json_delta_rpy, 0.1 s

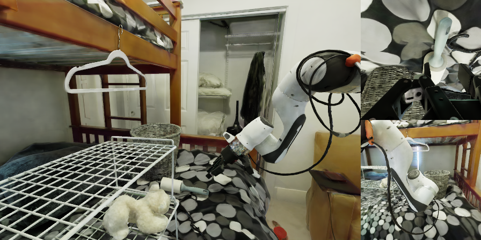R 631 40 215, 47 43 -77, -69 72 -1, 43. Camera 57 539 628, 84 -50 -21, -51 -86 1

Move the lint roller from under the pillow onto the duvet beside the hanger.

{"arm": {"position": {"x": 0.0, "y": 0.8, "z": -0.3}, "grip": 0.47}}
